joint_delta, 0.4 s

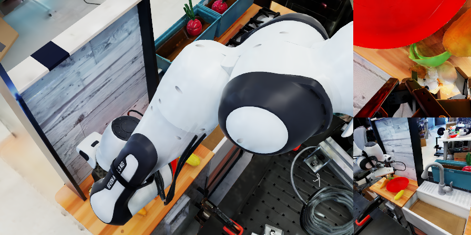R joints 11 71 12 -94 18 182 -56, 622 250 21, 24 27 -93, -77 64 -2, 54. Camera 235 377 938, 35 -41 -84, -76 -64 0

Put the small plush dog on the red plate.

R500366469349521521498461
